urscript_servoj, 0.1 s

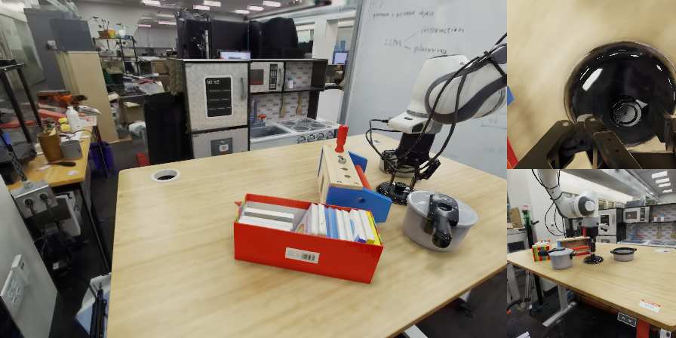R joints -25 15 19 -123 -6 138 -128, 565 -66 37, 0 1 -100, -83 -56 0, 50. Camera 249 639 392, 77 -46 -45, -51 -86 2
servoj([-0.4424, 0.2701, 0.3291, -2.1396, -0.1053, 2.4039, -2.2414])
rq_move(110)

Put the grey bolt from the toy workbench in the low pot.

servoj([-0.4331, 0.2944, 0.3275, -2.1117, -0.1226, 2.4021, -2.2167])
